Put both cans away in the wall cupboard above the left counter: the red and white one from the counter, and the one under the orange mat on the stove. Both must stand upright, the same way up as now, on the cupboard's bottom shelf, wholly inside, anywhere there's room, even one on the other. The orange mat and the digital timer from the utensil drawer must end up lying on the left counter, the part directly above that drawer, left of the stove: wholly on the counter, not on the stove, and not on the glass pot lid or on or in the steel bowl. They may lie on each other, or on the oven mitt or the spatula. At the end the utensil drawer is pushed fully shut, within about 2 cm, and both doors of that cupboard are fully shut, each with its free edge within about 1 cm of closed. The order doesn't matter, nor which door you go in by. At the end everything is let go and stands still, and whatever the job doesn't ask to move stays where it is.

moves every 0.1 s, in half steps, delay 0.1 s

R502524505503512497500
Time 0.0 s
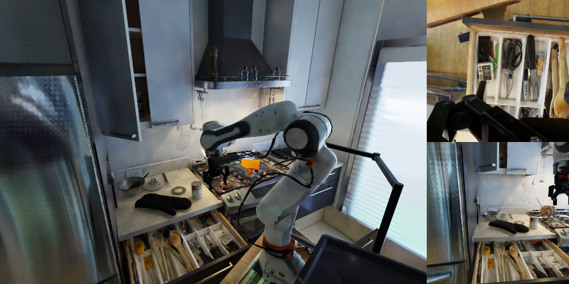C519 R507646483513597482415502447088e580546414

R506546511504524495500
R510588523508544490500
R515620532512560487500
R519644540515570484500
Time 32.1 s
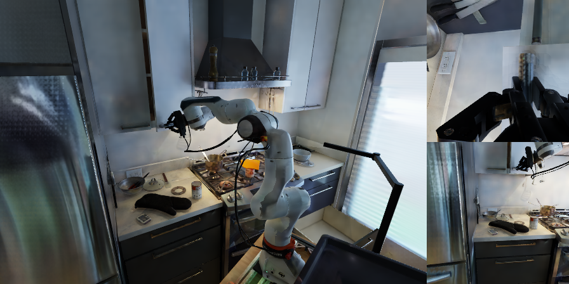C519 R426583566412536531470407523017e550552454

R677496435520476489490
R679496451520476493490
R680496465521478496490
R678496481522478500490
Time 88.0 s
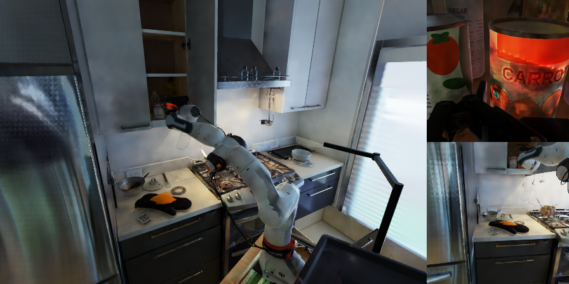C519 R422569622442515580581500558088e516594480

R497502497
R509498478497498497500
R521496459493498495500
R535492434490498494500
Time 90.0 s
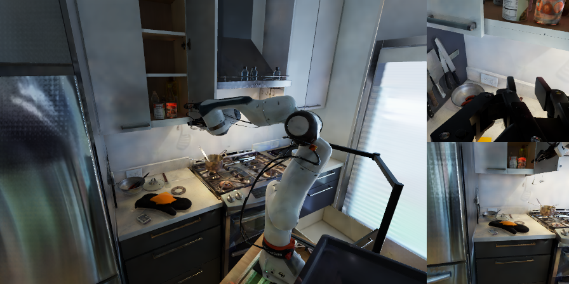C519 R470573546425529559561500579020e589548429

R700488458500492494492
R698484502497498492489
R689482533491506490500
R679480555489510489494
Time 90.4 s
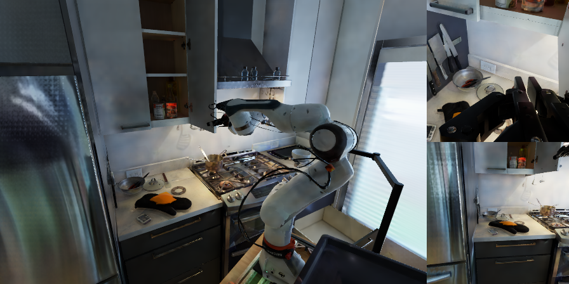C519 R499572543424533556559497581008e602553410

R672480571487512488500
R647476591487510490494
R625470608488508493500
R549470614491502496500
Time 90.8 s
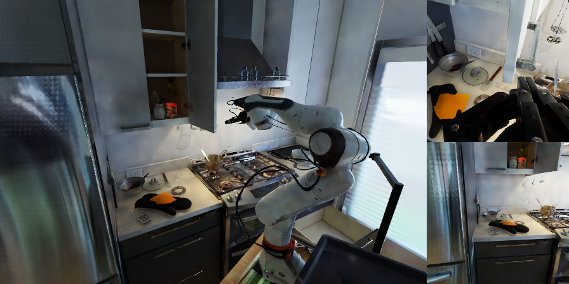C519 R523571552429540557562498579001e600554404

R481476617494496498500e435450608
R422482609499492497500e429452618
R391484600502488501500
R397484590506488502500
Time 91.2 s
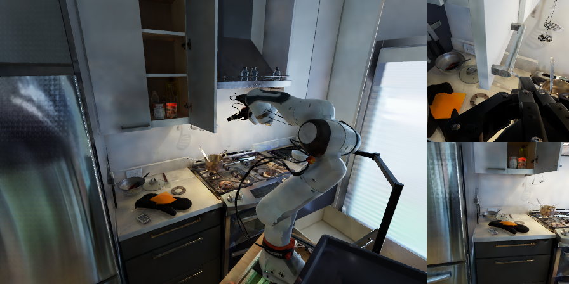C519 R517570563427543553559502581001e594550415

R415480582507490503500
R454476566507496503500
R482472549507500503500
R499470534507500505500
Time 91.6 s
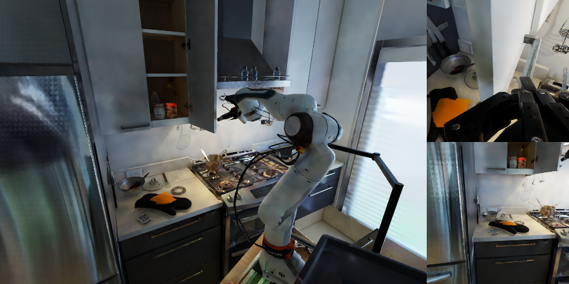C519 R506572570425544550556501583001e588547425

R507468526509500506500
R506470522507500505500
R505474519507500505500
R502480516505500504500
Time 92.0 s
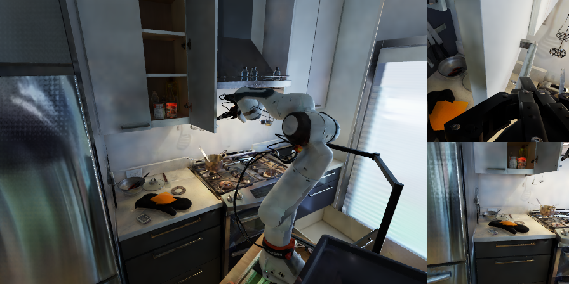C519 R507569572425542551556500583001e587546426

R499490513
R499496508
R499500504
hold
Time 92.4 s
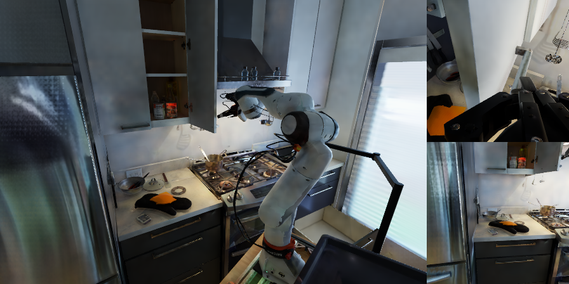C519 R507568573424541551556500583001e586546427

hold
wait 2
R483500483
R467500469
R445500454
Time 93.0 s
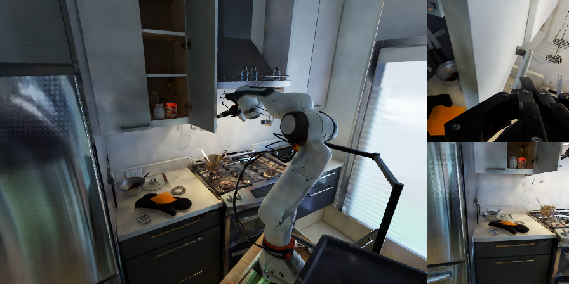C519 R505568573424541551555499583001e586546427

R434502445
R415502433499506502500
R399504425499508504500
R380504424499508504500
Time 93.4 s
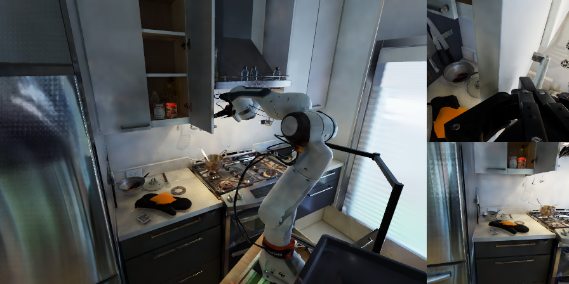C519 R493567566423541550554499584001e585546426

R370504426499508502500
R368504438501508503500
R366506453501510503500
R365508472499510502500
